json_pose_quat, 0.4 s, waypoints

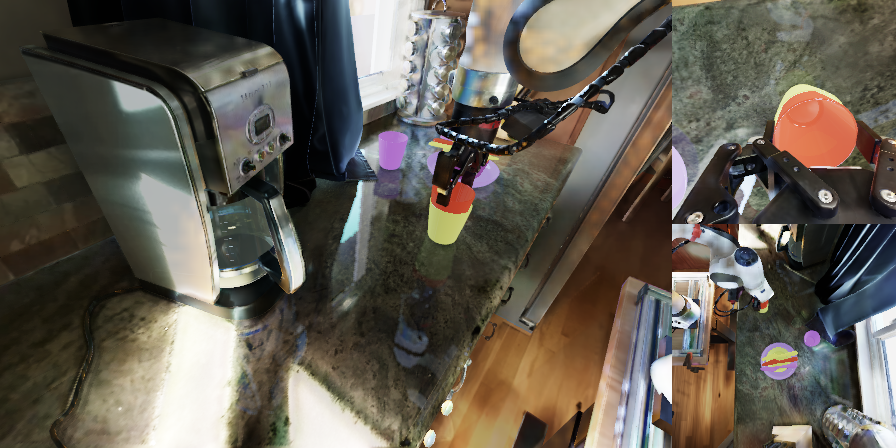R 436 5 103, -1 0 -100, 9 100 0, 76. Camera 267 534 420, 52 -60 -61, -75 -66 2
{"arm": {"position": [0.436, 0.005, 0.103], "rotation": [0.005, -0.046, -0.999, -0.002], "gripper": 0.076}}

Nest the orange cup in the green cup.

{"arm": {"position": [0.432, 0.005, 0.099], "rotation": [0.001, -0.047, -0.999, 0.000], "gripper": 0.037}}
